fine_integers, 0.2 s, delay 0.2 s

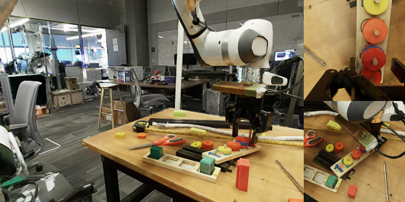R 642 -67 47, -11 -1 -99, 16 99 -2, 57. Camera 63 -305 298, 63 74 -22, 76 -65 -3
64179,-6708,4654,-2448,-30274,240,5652

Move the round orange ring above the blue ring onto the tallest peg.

62967,-6538,5470,-2429,-30284,292,5597
